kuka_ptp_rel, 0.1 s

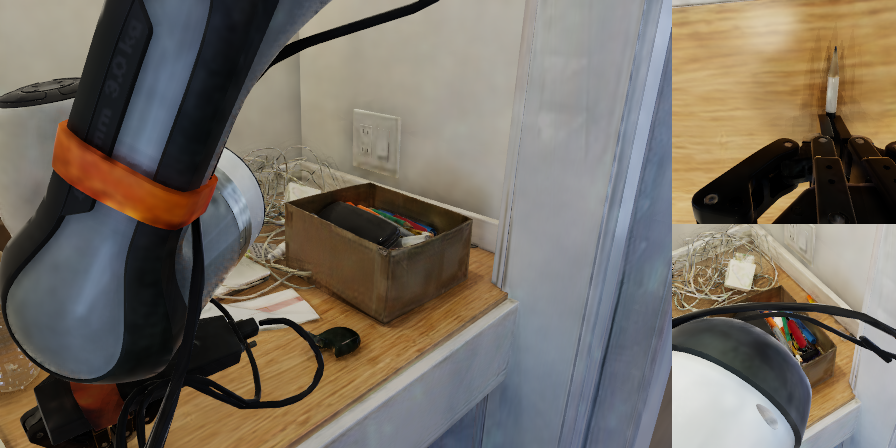R joints 32 35 -9 -120 -3 159 37, 560 232 24, 11 -2 -99, 13 99 0, 7. Camera 141 387 424, 62 -69 -39, -74 -67 0

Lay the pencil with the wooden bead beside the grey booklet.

PTP_REL {A1 -0.02, A2 0.04, A3 0.01, A4 0.07, A5 0.02, A6 -0.03, A7 -0.02}
GRIP(0.1)
